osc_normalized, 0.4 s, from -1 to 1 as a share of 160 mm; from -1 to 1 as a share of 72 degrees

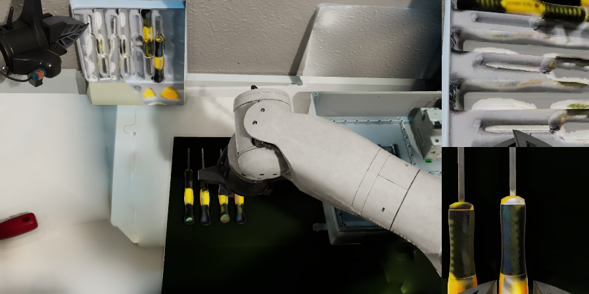R 424 -142 19, 14 0 -99, 0 -100 0, 21. L 644 116 188, 66 -67 -33, -36 10 -93, 0. Camera -5 -7 922, 50 -10 -86, -5 -99 9

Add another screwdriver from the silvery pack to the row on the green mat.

[0.075, 0.081, 0.191, 0.010, -0.074, 0.018, 0.55, 0.000, 0.000, 0.000, 0.000, 0.000, 0.000, 1.00]
